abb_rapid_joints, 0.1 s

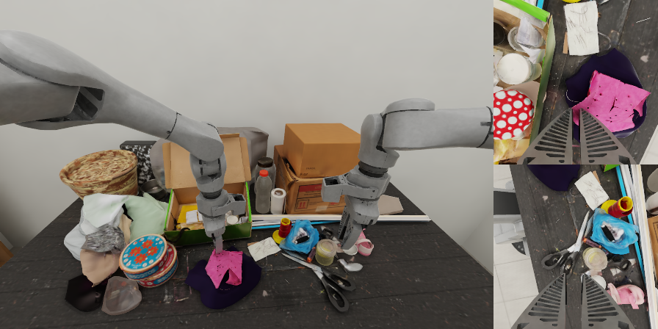R joints 34 -69 -110 -131 25 -70 63, 271 -260 169, 0 0 -100, 98 -18 0, 28. L joints -37 24 130 -97 -92 56 -10, 322 119 65, 1 0 -100, -94 -35 -1, 10. Base. Camera -118 26 649, 86 0 -50, 0 -100 1
T_ROB_R: MoveAbsJ [33.6,-68.8,-110.2,-131.3,24.6,-70.0,62.7], vmax, fine, tool0;
T_ROB_R: g_MoveTo 28.0;
T_ROB_L: MoveAbsJ [-37.3,24.4,130.5,-97.2,-91.7,55.5,-9.8], vmax, fine, tool0;
T_ROB_L: g_MoveTo 10.0;
Set_base [0.0,0.0,0.0];

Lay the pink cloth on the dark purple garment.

T_ROB_R: g_MoveTo 28.6;
T_ROB_L: MoveAbsJ [-37.0,24.4,130.7,-97.1,-91.6,55.2,-10.0], vmax, fine, tool0;
T_ROB_L: g_MoveTo 4.4;
